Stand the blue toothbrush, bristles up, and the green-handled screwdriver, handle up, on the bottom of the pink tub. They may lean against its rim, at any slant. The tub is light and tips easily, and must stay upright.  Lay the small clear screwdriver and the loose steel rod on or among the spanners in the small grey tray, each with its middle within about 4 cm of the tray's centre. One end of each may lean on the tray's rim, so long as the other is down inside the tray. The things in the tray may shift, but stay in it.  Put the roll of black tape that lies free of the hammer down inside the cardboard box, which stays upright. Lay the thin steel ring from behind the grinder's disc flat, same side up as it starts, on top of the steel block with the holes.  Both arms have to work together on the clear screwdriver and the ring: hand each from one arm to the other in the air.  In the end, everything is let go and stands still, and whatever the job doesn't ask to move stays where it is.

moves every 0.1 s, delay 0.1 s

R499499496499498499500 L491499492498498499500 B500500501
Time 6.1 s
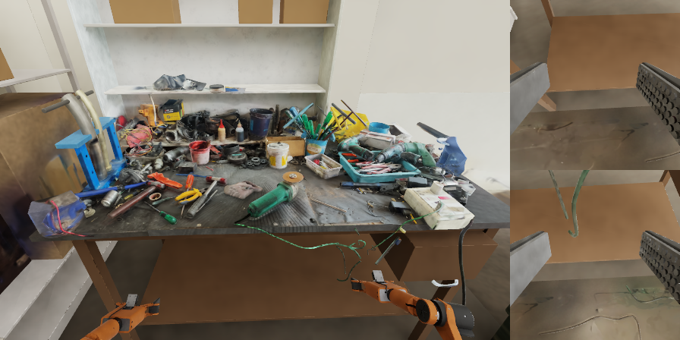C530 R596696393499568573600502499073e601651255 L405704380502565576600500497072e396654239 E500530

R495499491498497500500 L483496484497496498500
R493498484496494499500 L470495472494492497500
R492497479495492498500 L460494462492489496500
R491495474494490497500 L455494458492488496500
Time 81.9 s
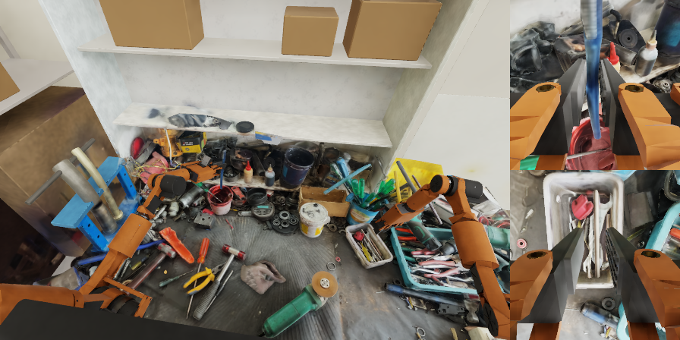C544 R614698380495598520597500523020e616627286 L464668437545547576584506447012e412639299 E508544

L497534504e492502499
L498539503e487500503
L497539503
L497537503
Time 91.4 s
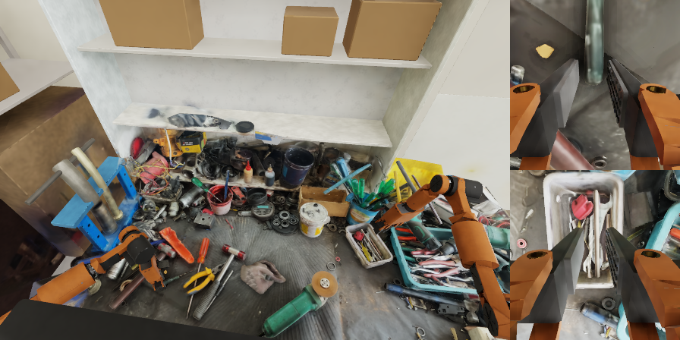C544 R613698380495598520597500523020e616627286 L412730342500600500541500409023e369641278 E508544

L500500501500500500481
L499501501500500500485
L499501501500500500485
L500501501501500500485
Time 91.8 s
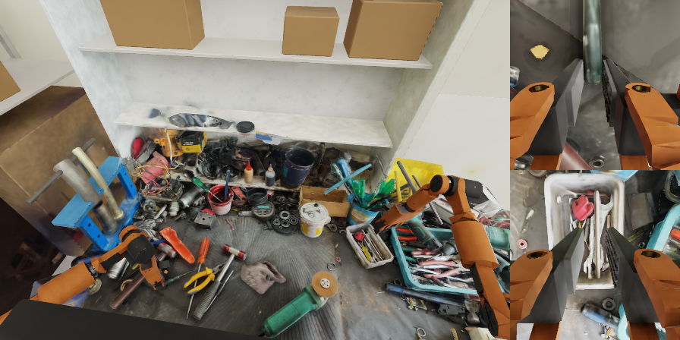C544 R613698380495598520597500523020e616627286 L412730342501600499541498409016e369641279 E508544

R489498499500501502500 L502489502
R478497497500502505500 L504477503
R459494494501504509500 L507462503
R446491492501506511500 L510448506
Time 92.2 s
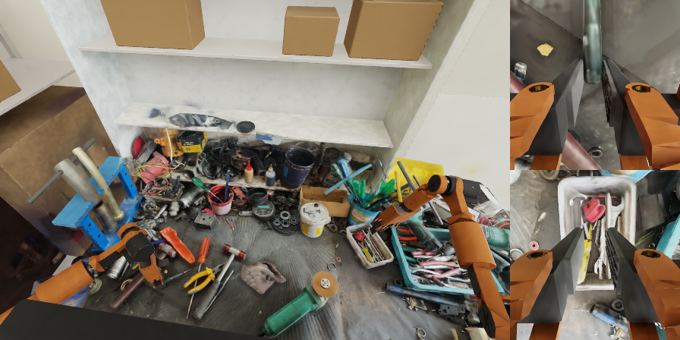C544 R607697379491597521598505521020e613628285 L413724342500600499541499409016e369640280 E508544

R439491490500505512506 L519450508498496498490
R438489491501505513506 L528456507496493495490
R437489491501506513507 L542468508494488491490
R437490491501506513500 L552477509492484489490
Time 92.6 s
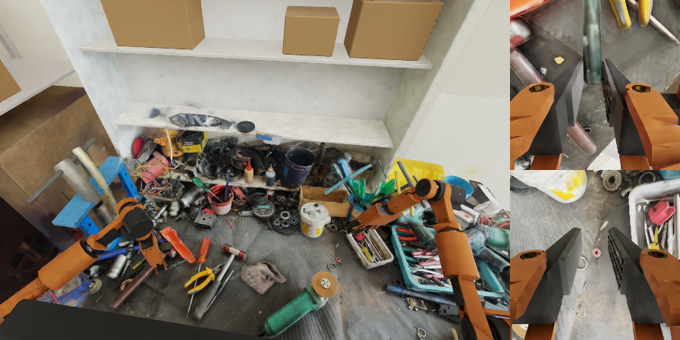C544 R582692375476594523597522512024e605634281 L422704345505600495549493413016e374639288 E508544

R437490491501505513505 L560483508490482487490
R438490490500506513500 L563485509490481485490
R438489491500506513505 L564486509490480485490
R437489491501505512500 L564487509490480486490
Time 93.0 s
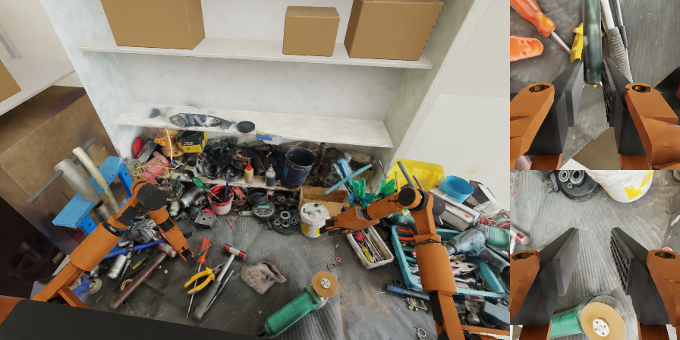C544 R556688371460588527592540503029e593638275 L447697348527595485568470432016e391641295 E508544

R437489491501506512505 L565487509490480485490
R437489490501506513500 L564486508490480485490
R437489490501505513505 L563486508490481486490
R438489491501506513500 L562487508490481486490
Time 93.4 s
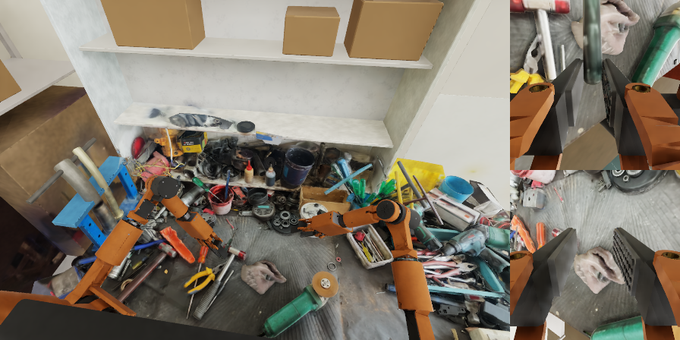C544 R530683368448579532583556496033e579642268 L474692352551585484576447461016e407642295 E508544

R447490492501505511500 L554489507491483487490
R455493492501504509500 L546491506493486489490
R469495495500503507500 L531494504495490493490e507502496
R480497497500502504500e501503495 L520496502497494496490e497501500
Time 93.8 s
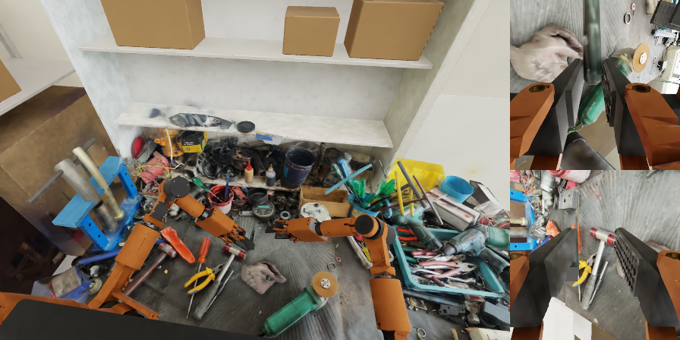C544 R509679364439570537573568492035e568643260 L495686356568573489571431486016e419642293 E508544

R491498499e507503499 L508499501499498498490
hold
hold
hold
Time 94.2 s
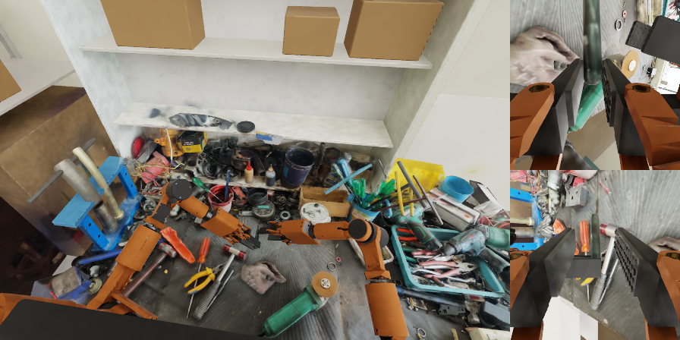C544 R505678364438568538571570491035e568644259 L498685356570570490570429491016e418642292 E508544

hold
R494506504
R488511508
R486513509
R486514509e505498510
R489511507e509499510
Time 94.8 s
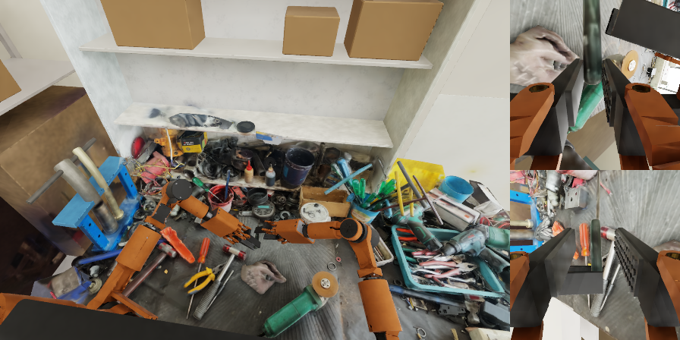C544 R500683367438568538571570491035e567643261 L498685356570570490570429491016e418642292 E508544

R493509506
R497504504500499501465
R500502501500499501465
R500500500500500500477
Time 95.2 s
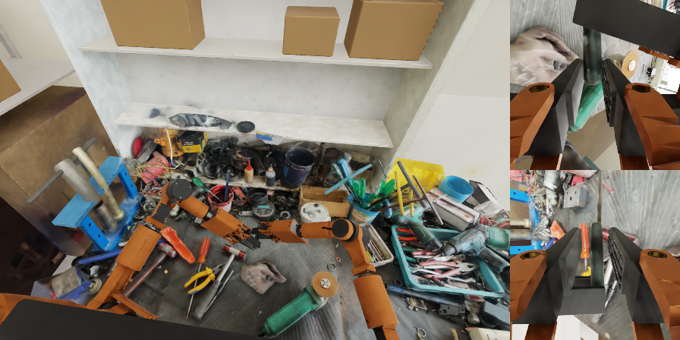C544 R498686369437568538571570491016e569643263 L498685356570570490570429491016e418642292 E508544

R499500499499501500492
R499500500499501500492
R500500500500500500492
hold
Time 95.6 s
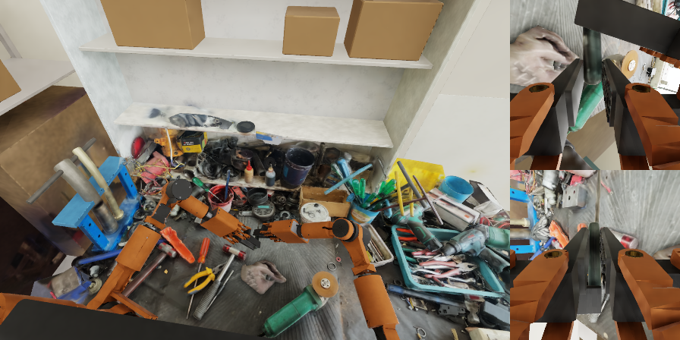C544 R498686369437568538571570491008e569643263 L498685356571570490570429491016e418642292 E508544

hold
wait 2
L500500500500500500515
L500500500500500500515
L499501500500500500514
